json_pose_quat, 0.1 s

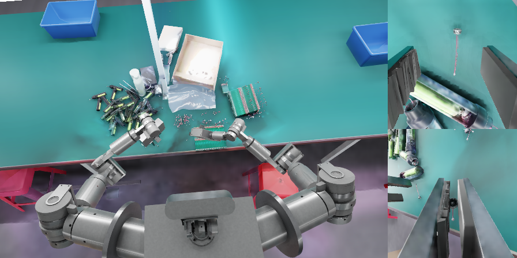R 517 3 113, 41 66 -62, 8 -71 -70, 6. L 518 230 50, 1 -2 -100, -69 72 -2, 42. Camera -105 10 1381, 46 -2 -89, -8 -100 -2
{"right": {"position": [0.517, 0.003, 0.113], "rotation": [0.379, -0.900, 0.042, -0.211], "gripper": 0.006}, "left": {"position": [0.518, 0.230, 0.050], "rotation": [0.003, -0.374, 0.928, -0.012], "gripper": 0.042}}

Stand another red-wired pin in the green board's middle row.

{"right": {"gripper": 0.004}, "left": {"position": [0.519, 0.238, 0.052], "rotation": [-0.003, -0.353, 0.935, -0.001]}}
